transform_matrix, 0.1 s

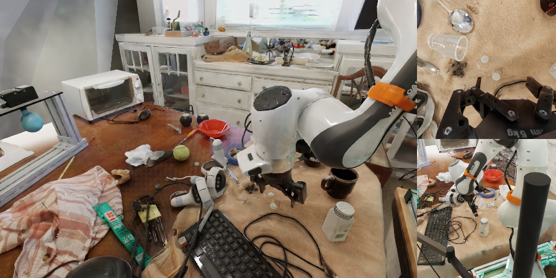R 443 64 45, -9 -29 -95, -99 14 5, 88. Camera 380 533 506, 46 -72 -52, -85 -53 -1
matrix: -0.119 -0.989 -0.092 0.443 -0.946 0.141 -0.290 0.064 0.300 0.053 -0.952 0.045; gripper: 0.088

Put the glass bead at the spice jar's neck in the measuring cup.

matrix: -0.038 -0.999 -0.029 0.444 -0.960 0.044 -0.276 0.065 0.277 0.018 -0.961 0.056
